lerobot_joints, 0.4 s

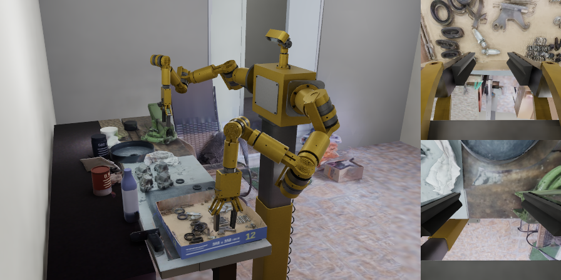R joints -34 37 75 -96 67 134 34, 440 -460 166, 4 3 -100, 0 -100 -3, 91. L joints 28 40 -45 -91 -67 111 43, 466 533 75, 7 1 -100, -100 -5 -7, 54. Camera 936 1678 869, -32 -88 -34, -94 34 0
{"right_j1.pos": -33.9, "right_j2.pos": 36.6, "right_j3.pos": 75.4, "right_j4.pos": -96.3, "right_j5.pos": 66.9, "right_j6.pos": 134.4, "right_j7.pos": 34.4, "right_grip.pos": 100, "left_j1.pos": 27.5, "left_j2.pos": 40.2, "left_j3.pos": -45.1, "left_j4.pos": -91.1, "left_j5.pos": -67.2, "left_j6.pos": 111.2, "left_j7.pos": 43.1, "left_grip.pos": 59}

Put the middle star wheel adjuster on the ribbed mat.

{"right_j1.pos": -33.5, "right_j2.pos": 36.7, "right_j3.pos": 75.3, "right_j4.pos": -95.9, "right_j5.pos": 66.8, "right_j6.pos": 134.5, "right_j7.pos": 34.3, "right_grip.pos": 100, "left_j1.pos": 31.5, "left_j2.pos": 40.5, "left_j3.pos": -44.3, "left_j4.pos": -89.8, "left_j5.pos": -65.1, "left_j6.pos": 106.4, "left_j7.pos": 44.4, "left_grip.pos": 61}
